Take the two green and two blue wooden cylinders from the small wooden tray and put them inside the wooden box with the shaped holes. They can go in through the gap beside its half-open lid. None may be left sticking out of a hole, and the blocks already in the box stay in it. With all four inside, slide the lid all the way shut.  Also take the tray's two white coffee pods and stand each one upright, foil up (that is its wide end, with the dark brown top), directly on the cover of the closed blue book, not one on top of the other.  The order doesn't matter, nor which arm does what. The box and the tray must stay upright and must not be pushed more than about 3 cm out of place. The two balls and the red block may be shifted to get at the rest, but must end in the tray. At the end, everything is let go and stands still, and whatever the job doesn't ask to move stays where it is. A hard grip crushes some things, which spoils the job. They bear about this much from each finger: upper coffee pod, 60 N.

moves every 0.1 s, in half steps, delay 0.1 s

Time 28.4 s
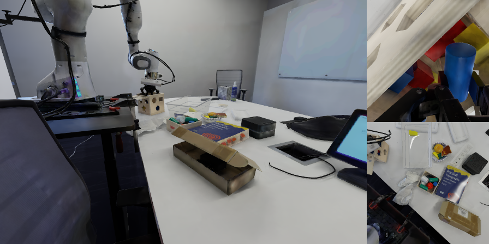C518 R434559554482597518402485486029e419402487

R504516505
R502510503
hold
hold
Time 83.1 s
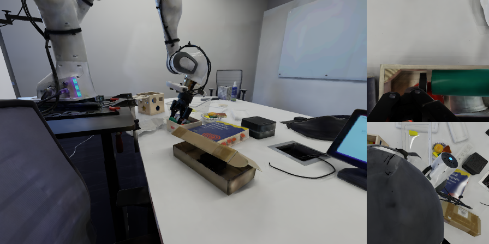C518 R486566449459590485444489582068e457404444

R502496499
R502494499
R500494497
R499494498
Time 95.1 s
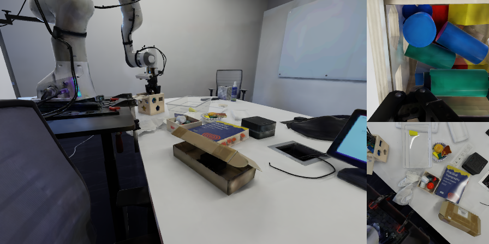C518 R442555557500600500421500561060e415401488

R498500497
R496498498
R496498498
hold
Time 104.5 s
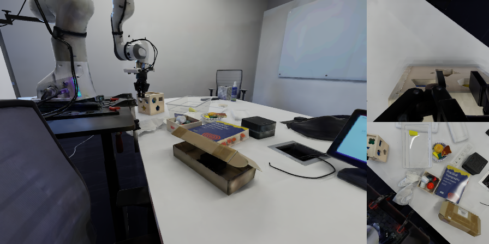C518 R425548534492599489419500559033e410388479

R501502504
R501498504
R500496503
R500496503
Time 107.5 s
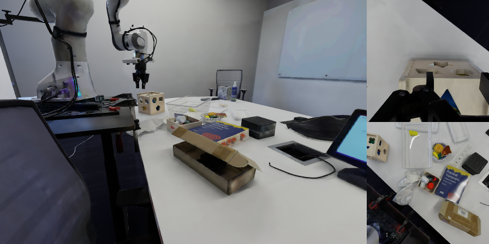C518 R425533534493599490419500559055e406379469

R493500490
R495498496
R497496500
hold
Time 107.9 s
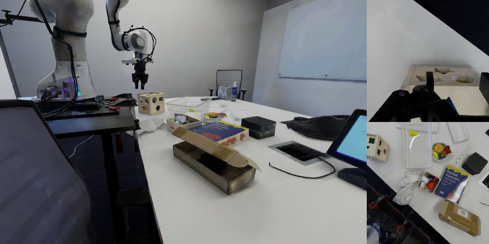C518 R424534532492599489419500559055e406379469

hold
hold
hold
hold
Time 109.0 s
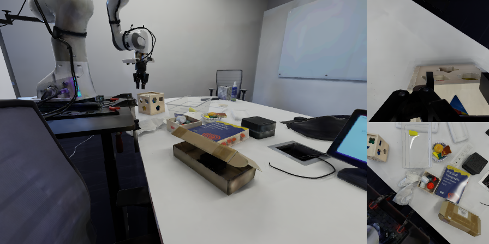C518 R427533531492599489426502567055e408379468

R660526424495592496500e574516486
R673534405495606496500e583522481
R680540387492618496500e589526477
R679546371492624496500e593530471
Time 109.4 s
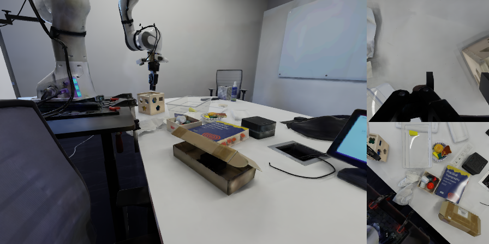C518 R454535515489599490473507596055e418379462

R675548359491628494500e594532466
R665548349491630494500e593534461
R653548343492628493500e590534454
R636548341492622493500e585534450
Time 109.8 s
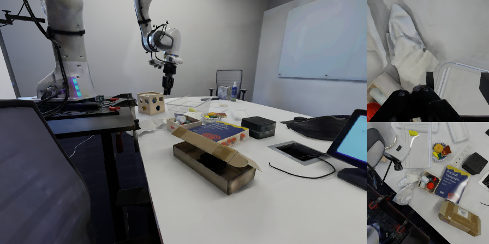C518 R476538493486599491531513594055e428381456

R617548345492614493500e578534450
R597544355492602493500e567534453
R578542376494588495500e559532459
R559536405495568496500e548528467
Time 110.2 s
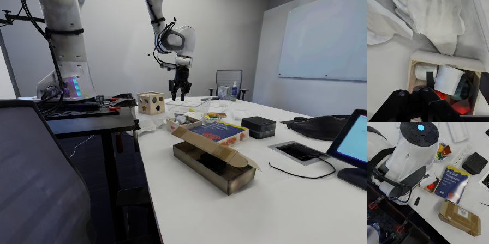C518 R492542468484599495578516561055e437383447

R543532441498548497500e537526480
R530528473499528496500e528522494
R522524493500514497500
R520524503500506497500
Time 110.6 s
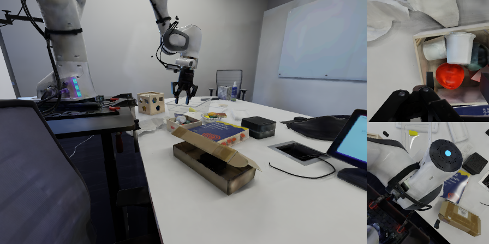C518 R496543457483599496590517540055e441384443

R518522504
R518522504
R517522503
R515520504
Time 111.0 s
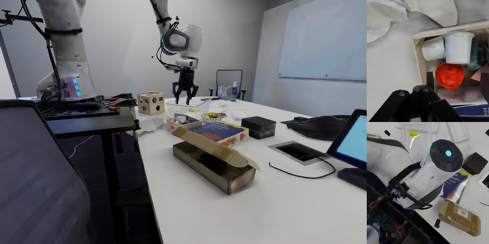C518 R497544457484599496591516539055e441385443

R511516502
R506510501
R503502500
hold
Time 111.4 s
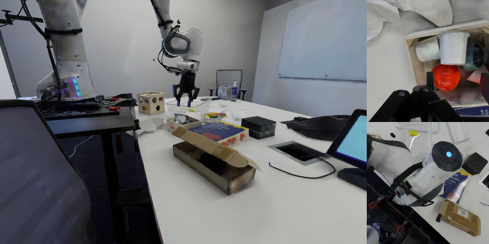C518 R498547458484599496591516538055e443387444

R500494500
R497494500
R497494500
R497496500
R497496500
R497496500
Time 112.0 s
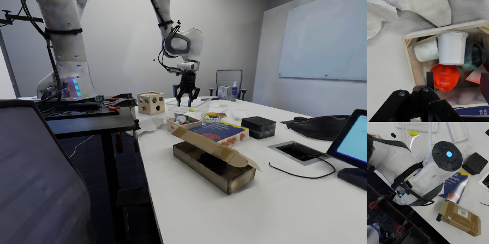C518 R499547458485599496591516538055e443387444

R497496500
R497496500
R497496500
R497496500
R497496500
R496496498
R496496498
R496498498
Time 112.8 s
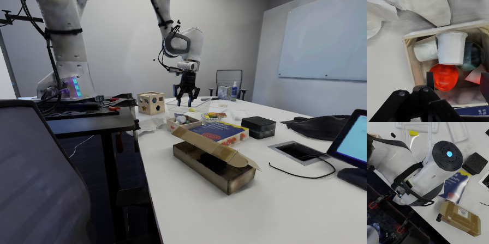C518 R499546458485599497591515539055e443387444

R496498498
hold
hold
hold
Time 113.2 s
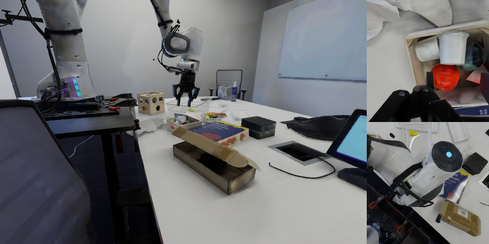C518 R498546458485599497591516539055e443387444

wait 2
R501528504502500493500
R500552510506498488500
R500552510505498489500
R497566510504498492500
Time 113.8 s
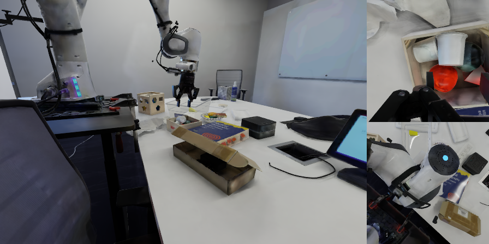C518 R498548458488599498591512539055e443387444

R500568507504500492500
R505558506504500495500
R504556505
R506552505
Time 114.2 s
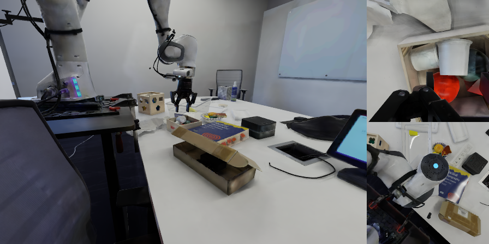C518 R497554458491600499591509540055e447391445

R508548507
R510546507
R512544509
R512544509
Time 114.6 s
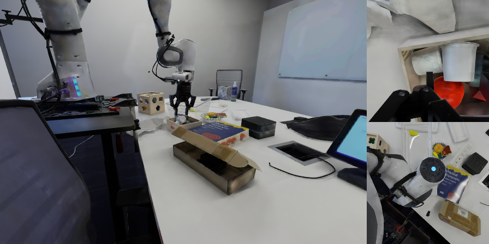C518 R495559458491600499591509540055e449394445

R513536508
R510536507
R510538507
R510536507
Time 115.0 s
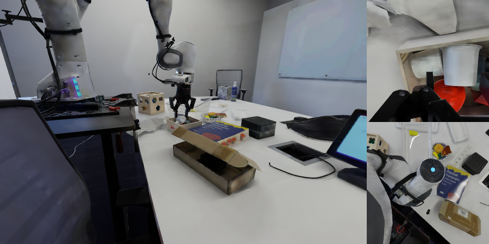C518 R495561458491600499591509540055e450396446

R510532507
R510528507
R512524509
R513522508
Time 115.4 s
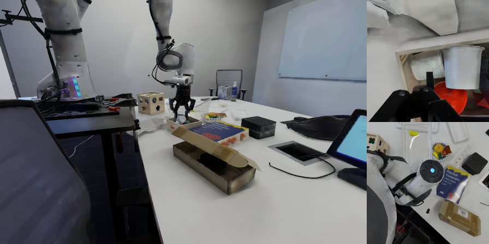C518 R495562458491600499591509540055e451397446

R513522508
R509522506
R507518502
R504510502
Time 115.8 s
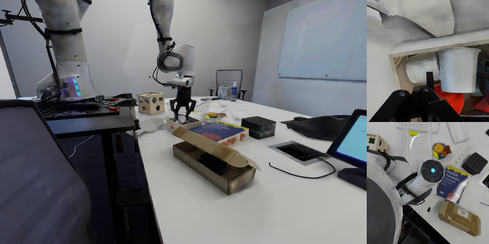C518 R496564459491600500591508540055e453398446

hold
hold
R498494501
R497494500
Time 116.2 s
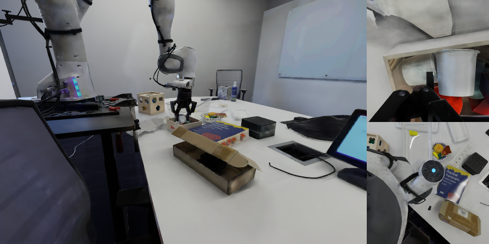C518 R497566459491600500591508540055e454400446

R497494500
R497494500
R497494500
R497494500
R497494500
R497494500
R497494500
R497496500
R496496498
R494498499
R496498498
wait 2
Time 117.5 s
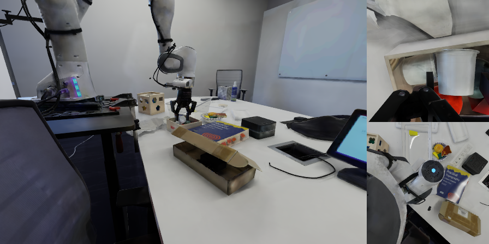C518 R497565459491600500591508540055e453400446

hold
hold
R500500500500500500460
R500500500500500500460
R500500500500500500460
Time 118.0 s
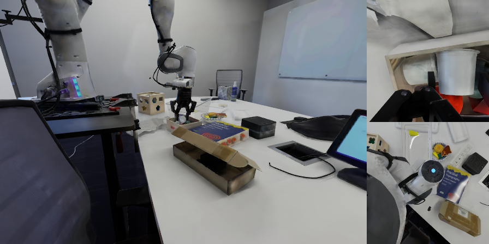C518 R497565459491600500591508540048e453399446

R500500500500500500460
R500500500500500500460
R500500500500500500460
R500500500500500500460
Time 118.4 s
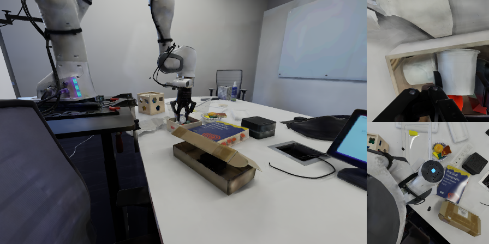C518 R497565459491600500591508540040e453399446

hold
R502492496
R504484495
R505470494
R504460492
R502450489
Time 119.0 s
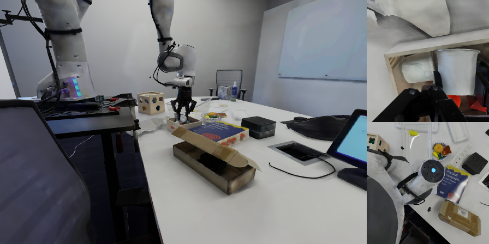C518 R497563459492600500591507540040e452398445

R499444488
R506428481
R515416477
R513434478
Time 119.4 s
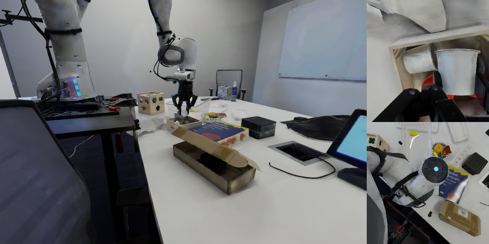C518 R499555459492600501592507539040e448392444

R507458482
R498482487
R495498489
R495502489
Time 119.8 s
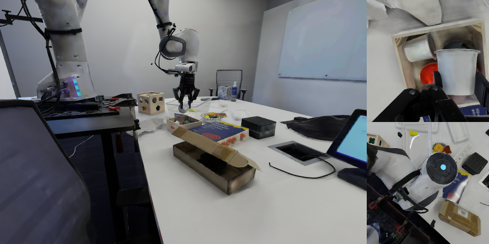C518 R500548457492600501592507539040e444387442

R498502491
R501502492
R502500493
R505500496
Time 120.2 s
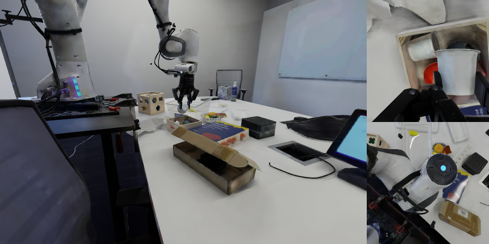C518 R499548456491600500592508540040e444387442

hold
R504500502
R504500502
hold
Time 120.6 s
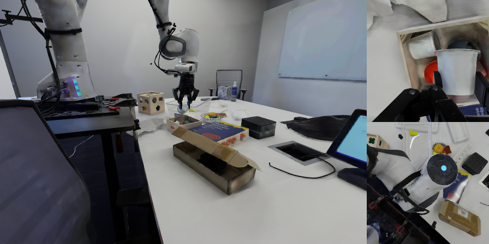C518 R500548456491600500591508540040e444387442

hold
hold
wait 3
R518504484508502501490
R536506468515502504490
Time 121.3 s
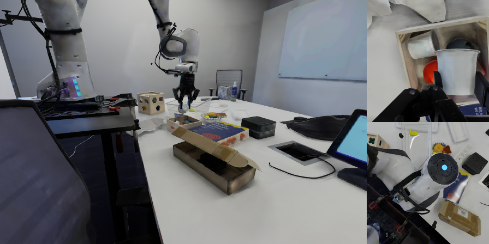C518 R500548456491600500591508540039e445387441

R552508457525502507490
R561514451530500508490
R566518454533500508490
R564522463533500508490
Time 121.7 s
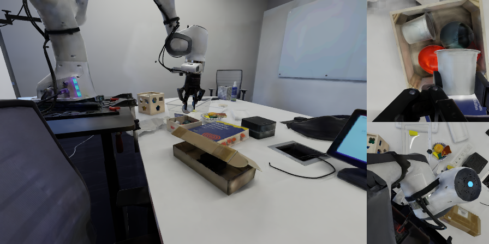C518 R506547448488599509592507539039e448389432

R565524470535500507490
R567524473534500505490
R567524473534500505490
R570524474536500506490
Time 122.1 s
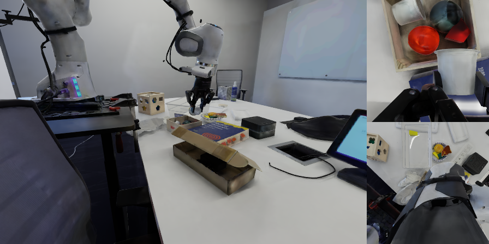C518 R516548438484596524592506540039e453395419

R571526472536500506490
R574526473538502504490
R569538476535502504490
R565546484531502502490
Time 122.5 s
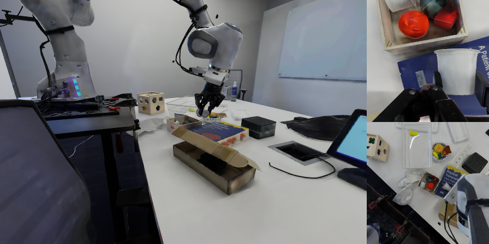C518 R523549431480591535592505540039e456401410

R554548495526502501490
R543550508519502499490
R533548515515502497490
R527544517512500496490
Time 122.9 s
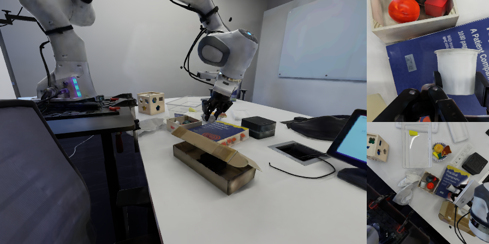C518 R529554426478588543592503540039e461411404

R523538518510500497490
R519530516510502497490
R516530515508502497490
R512530516508502497490
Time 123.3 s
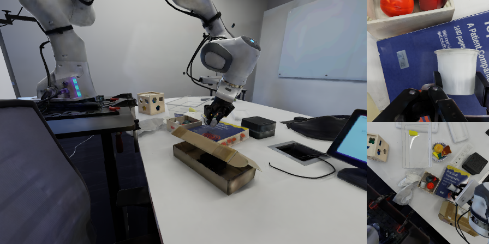C518 R531558427478587544592503540039e462415404

R509530516508500497490
R509528516508500497490
R509526516506500495490
R508522514506500495490
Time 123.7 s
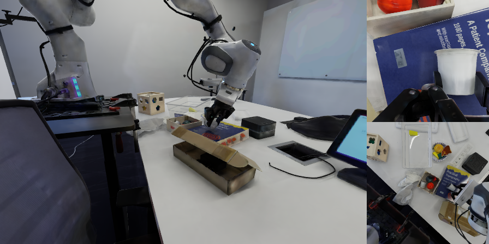C518 R531560427478587544592503540039e463417404

R508518514506500495490
R509516513506502495490
R509514513506502495490
R509514513506502495490
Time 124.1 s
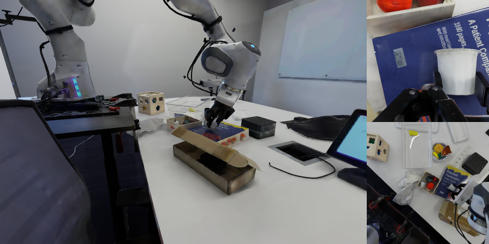C518 R531560427478587545592503540039e463417404

R508514511505502496490
R507512510
R508508504
R506502501
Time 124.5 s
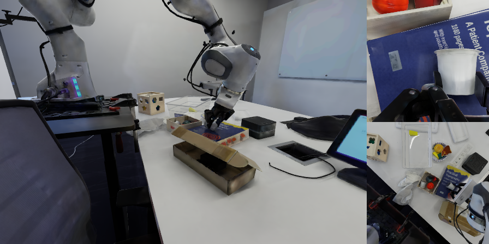C518 R532562428479586547592501540039e464419403

hold
hold
hold
hold
